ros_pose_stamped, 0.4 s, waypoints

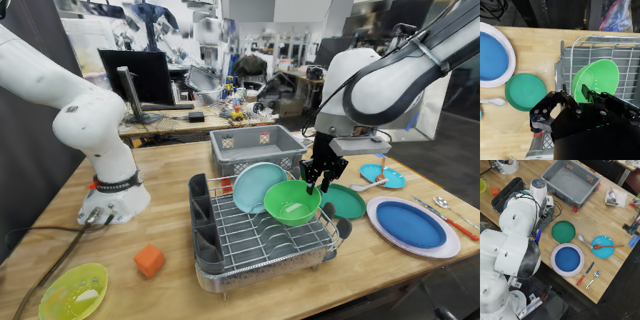R 509 233 164, -13 8 -99, 1 100 8, 44. Camera 170 565 528, 81 -24 -54, -27 -96 2
pose: {position: {x: 0.5085, y: 0.2331, z: 0.1644}, orientation: {x: 0.000, y: -0.997, z: -0.039, w: 0.066}}
gripper: {position: 0.0435}

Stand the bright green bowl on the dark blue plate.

pose: {position: {x: 0.5147, y: 0.2364, z: 0.1541}, orientation: {x: -0.005, y: -0.997, z: -0.039, w: 0.060}}
gripper: {position: 0.0041}
